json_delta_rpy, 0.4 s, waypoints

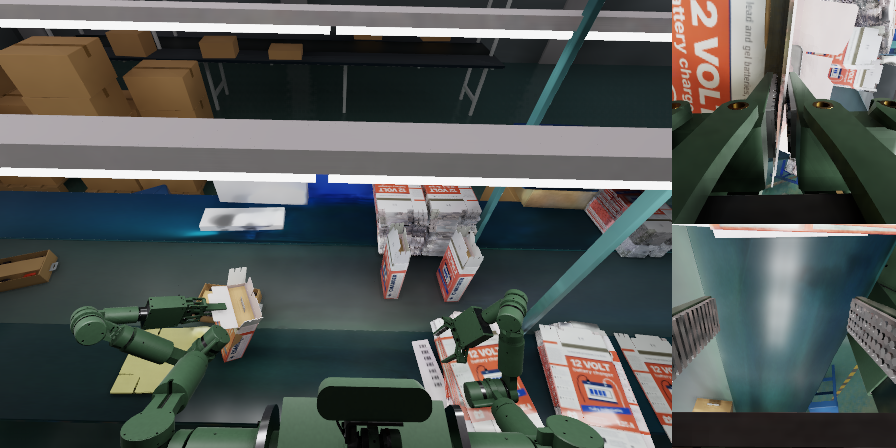R 351 -311 234, -2 37 -93, -99 -10 -2, 84. L 408 422 381, 41 -70 -58, 28 -51 81, 5. Camera -75 57 1292, 69 0 -72, 1 -100 1

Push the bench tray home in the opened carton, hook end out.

{"right": {"position": {"x": -3.8, "y": -18.0, "z": 0.0}, "rotation": {"roll": -1.2, "pitch": 0.0, "yaw": 0.5}}, "left": {"position": {"x": 2.1, "y": -6.0, "z": 4.0}, "rotation": {"roll": -0.5, "pitch": 0.6, "yaw": 2.0}, "grip": 0.00}}
